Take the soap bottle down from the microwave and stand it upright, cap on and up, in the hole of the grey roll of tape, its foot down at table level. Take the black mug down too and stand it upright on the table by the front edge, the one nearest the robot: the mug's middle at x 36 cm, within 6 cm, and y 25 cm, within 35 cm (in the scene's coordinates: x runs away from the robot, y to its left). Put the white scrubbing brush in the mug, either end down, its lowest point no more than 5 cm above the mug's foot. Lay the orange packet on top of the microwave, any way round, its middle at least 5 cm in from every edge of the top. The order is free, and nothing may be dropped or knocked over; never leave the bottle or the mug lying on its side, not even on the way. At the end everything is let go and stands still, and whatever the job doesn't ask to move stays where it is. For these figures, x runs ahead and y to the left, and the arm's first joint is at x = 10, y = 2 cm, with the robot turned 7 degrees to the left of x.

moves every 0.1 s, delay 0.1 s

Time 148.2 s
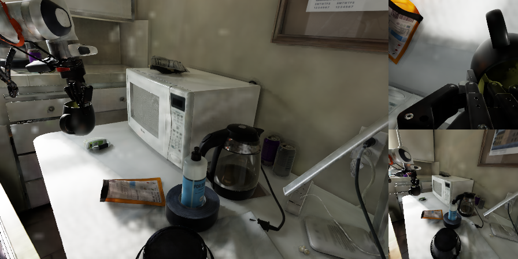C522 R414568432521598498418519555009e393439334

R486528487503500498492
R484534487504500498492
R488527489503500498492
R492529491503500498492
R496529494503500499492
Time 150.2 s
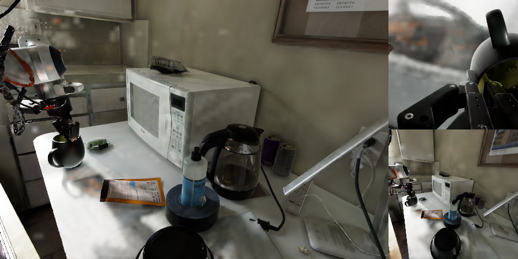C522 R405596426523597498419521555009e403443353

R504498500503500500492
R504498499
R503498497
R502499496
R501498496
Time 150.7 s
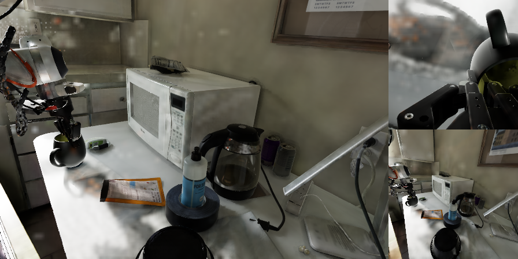C522 R406596427522597500419519555009e403443353

R501497498
R501496499
R501496500
R501498500
hold
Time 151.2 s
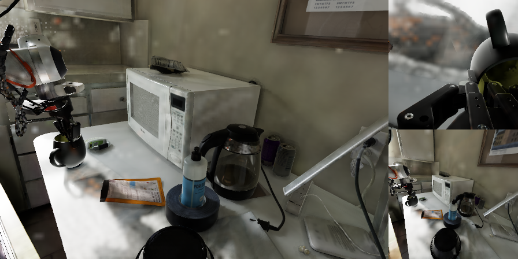C522 R406595426523597500419519555009e403443352

hold
hold
hold
R499500500500500500538
R499500500500500500538
R499501500500500500537
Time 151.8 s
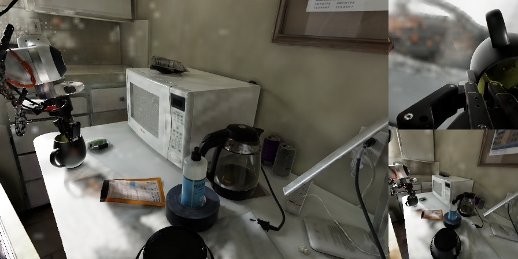C522 R406595426523597501419519555015e402443351

R499502499500500500527
R498503498499500500518
R498503498499500500509
R498503498
R498503498
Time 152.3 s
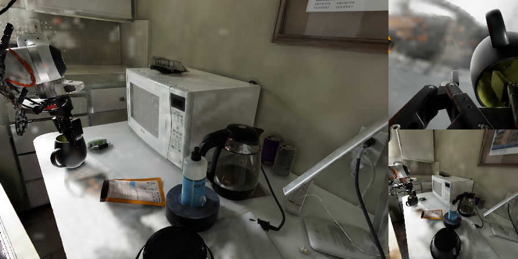C522 R406594426523597501419519555047e402443351

R499503499
R499502499
R500502500
hold
hold
R496484502
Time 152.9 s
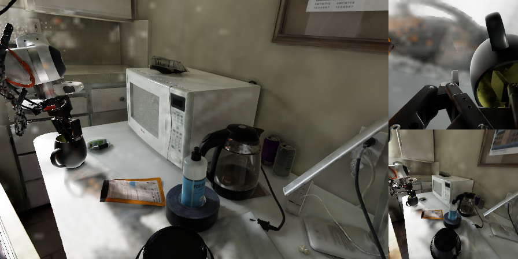C522 R406595426523597501419519555047e402443351

R492467504500500501500
R492468519500499505500
R496473532499498507500
R500484539499497508500
R501497544498498510500
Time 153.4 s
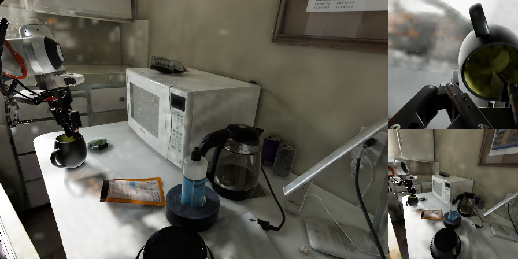C522 R403588432519598502419514557047e400442349

R502507546497498513500
R503515549496498514500
R503514537496498512500
R503515538496498512500
R501514541497498512500
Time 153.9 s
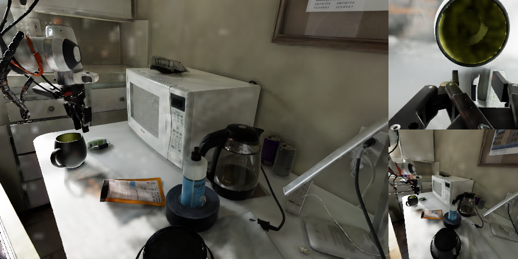C522 R404590446507600501417505556047e407446359

R501512544497498513500
R501509537498498511500
R501508533498498510500
R500507529498497509500
R499505526498497509500
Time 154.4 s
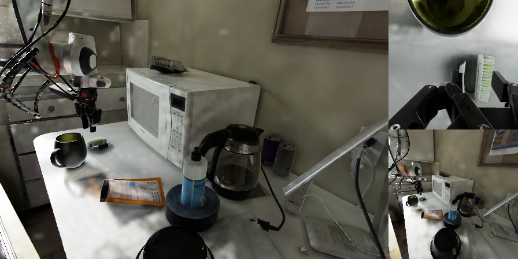C522 R405594459497600500417497556047e414453369

R499503523498498508500
R499502520499498508500
R499501517499498507500
R499500515499498507500
R498499513499498506500
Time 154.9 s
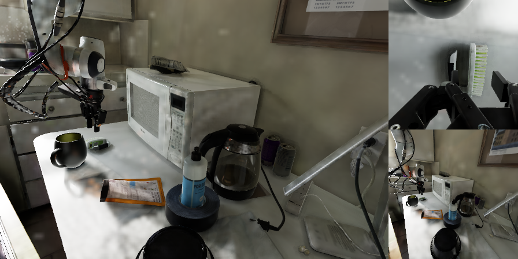C522 R405596466492600499417494556047e418458374

R498498513499498506500
R497498512499498506500
R497497509499498506500
R497496506499498505500
R498495504499498505500
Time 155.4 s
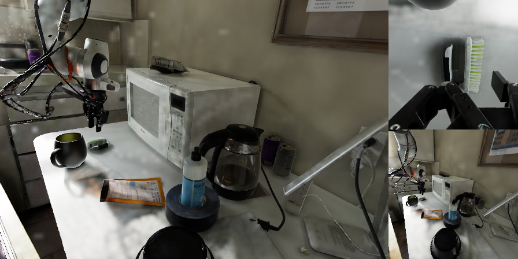C522 R405597469489599499417492556047e420460376

R498495503500498504500
R498495503500498504500
R498495502500498504500
R499495502500498504500
R500497501500498502500
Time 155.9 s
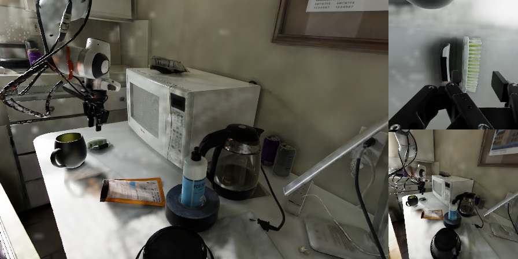C522 R405597470487599499417490555047e420460376

hold
hold
hold
hold
hold
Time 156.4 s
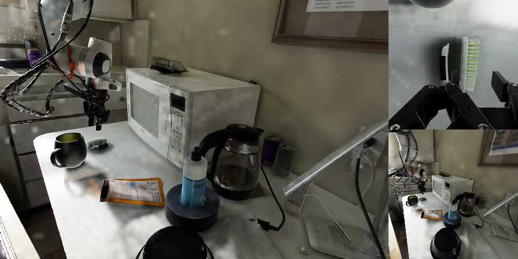C522 R405596470485599498417489554047e421461376

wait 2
R493509492500501500500
R487519484500502500500
R482528480
R481531481501504499500
R485527485502504499500
R492525491502504498500
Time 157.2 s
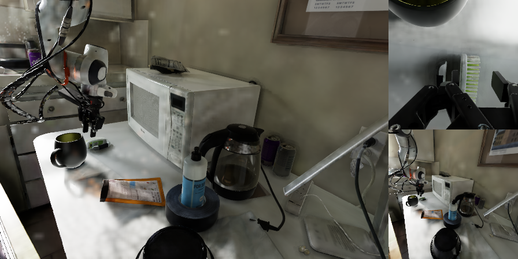C522 R399603464483599496417488554047e421462378

R498522496502503497500
R501519499502503497500
R502515501502503496500
R502513502503503496500
R502512503503502496500
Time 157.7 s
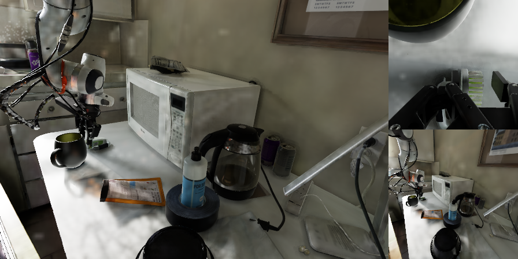C522 R397610462482598496417487555047e421465381

R502512503503502496500
R502513502502502497500
R502513503502502497500
R503511503502502497500
R503508505503502496500
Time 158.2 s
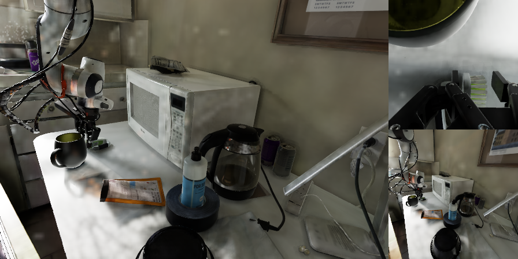C522 R396613462482598496418487555047e421466382

R503506505503502496500
R503504505503502496500
R503503505503502497500
R503503504503502497500
R503503503502502497500
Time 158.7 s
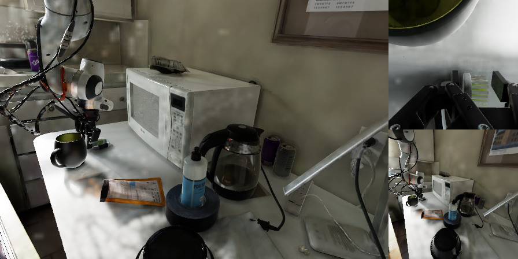C522 R397614462484599497418488555047e421467383

R501502500
hold
hold
R501500498
R501499498
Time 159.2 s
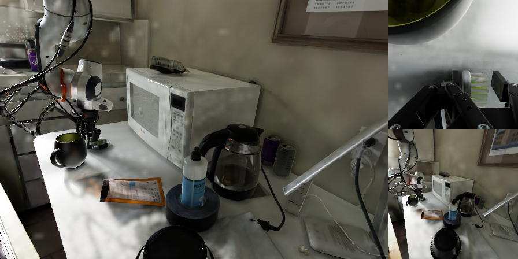C522 R397615463486599499418489556047e420467383

R501499498
hold
hold
hold
hold
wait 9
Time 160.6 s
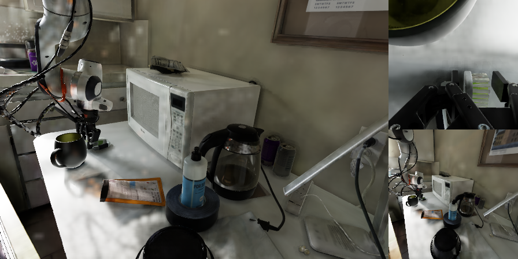C522 R397615463486599499418489556047e420467383

hold
R500500500500500501460
R500500500500500501460
R499500500500500501460
R498500501500500501466
R498500501500499501475
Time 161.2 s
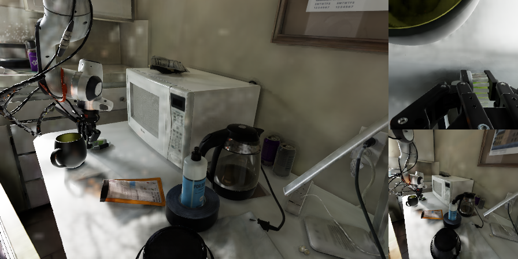C522 R398615463486599499418489557025e420467383

R498500501500499501476
R498500501500500500476
R499501500500500500476
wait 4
R499482501
R499463500499500501490
R498441496497503505490
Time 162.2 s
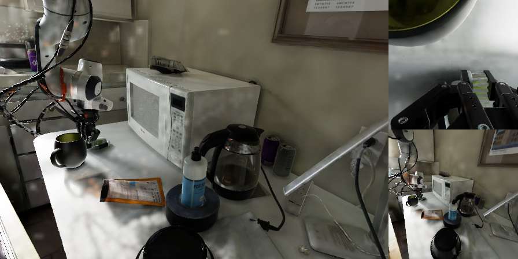C522 R397614463485599499418488557024e420466382

R499425490494506508490
R500426483491509513490
R500434478490511516490
R497446476489512518490
R495454476489513519490
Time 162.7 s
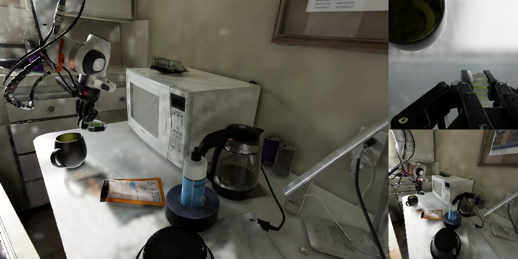C522 R395590462471596495428481566024e420456371

R493458478488513520490
R492459480489513521490
R492459482489514521490
R493459484489514521490
R493461486490514521490
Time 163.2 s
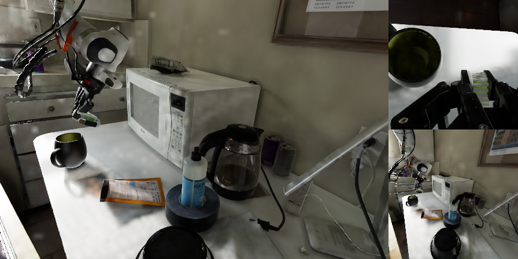C522 R393577454447584490447476581024e422452363

R494463487490514521490
R494467487490514522490
R495469487490514522490
R496473486490514522490
R496476486489515522490
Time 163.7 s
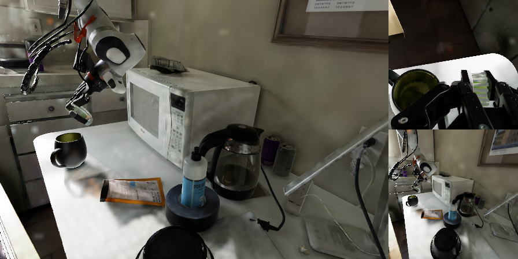C522 R392566448425566492470476592024e425451359

R497479486489515522490
R497482486489515522490
R498484487488515522490
R499486488487516522490
R500486489487516523490
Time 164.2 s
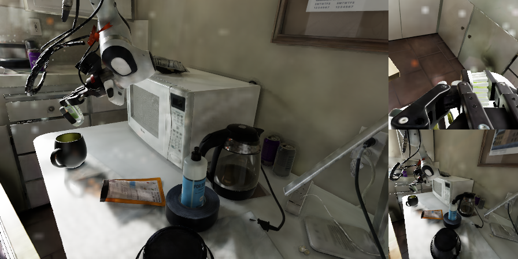C522 R391561443410544501492483598024e429451356

R500486489487516523490
R501492492489513519490
R501498496491509515490
R500501499493506511490
R500501501494505509490
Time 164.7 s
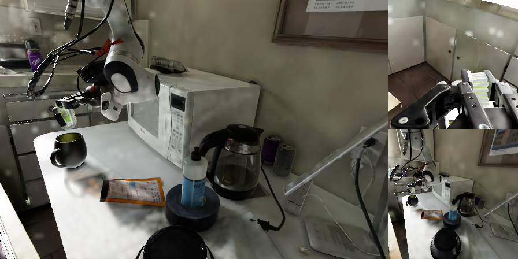C522 R391561438404526512510493599024e433453354

R500501502495505508490
R501502502495505508490
R502503502496504508490
R503502503496504506490
R503499505497503505490
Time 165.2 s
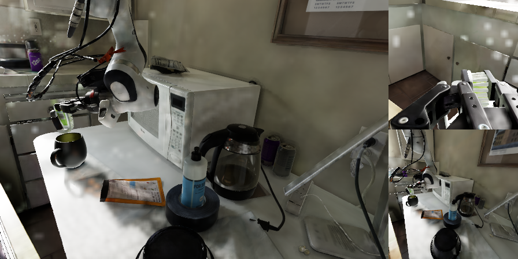C522 R390563437403521514514498599024e437455355

R503497505498503504490
R503496506498502503490
R503496505498502503490
R503496505498502503490
R503496505498501503490
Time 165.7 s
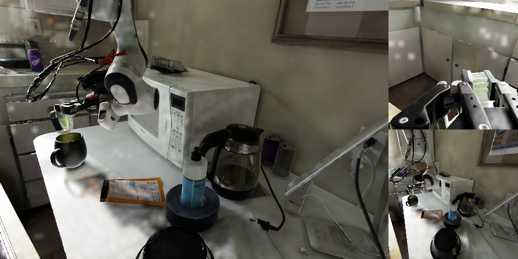C522 R390564437403519515515499599024e438456355

R502497504
R501497503
R500498502
hold
hold
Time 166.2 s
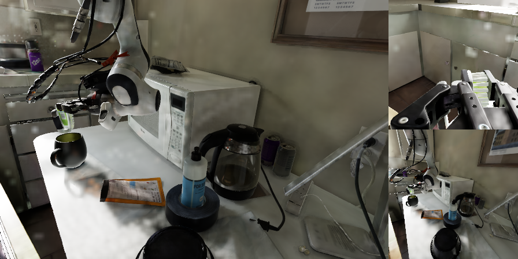C522 R391563438403517516517501599024e439457355

hold
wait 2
R500503499
R501506499
R502509499
R502511499
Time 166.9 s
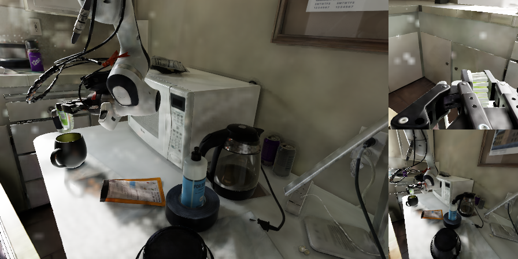C522 R391563438403516516516501599024e439457356

R502513499
R502515499
R503516498
R503517498502499497490
R503518498502499497490
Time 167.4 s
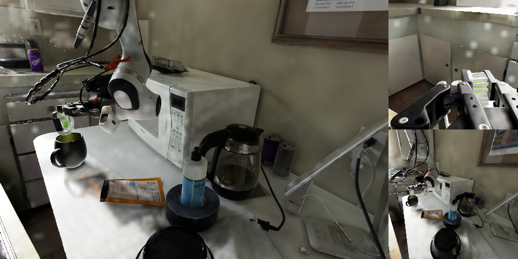C522 R391565438402514517517503598024e441459357

R503519498502499496490
R502519498503499496490
R502519498503498496490
R502518498503498496490
R502518498503498496490
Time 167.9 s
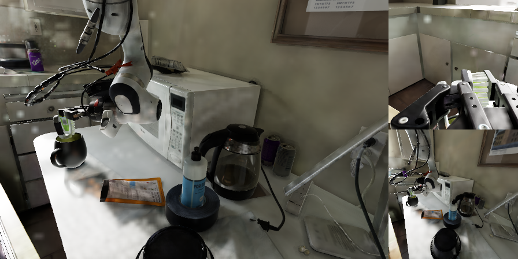C522 R392569438402514517518504598024e443461358

R503519498504499497490
R503519498504499497490
R503519497504498497490
R503519498504498496490
R502519498503498496490
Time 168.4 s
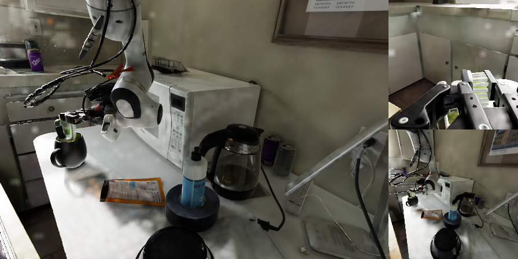C522 R393572438402514517518504598024e446464359

R502519498503498496490
R502519498504498496490
R502519498504499496490
R502519498504499497490
R502519497504498497490
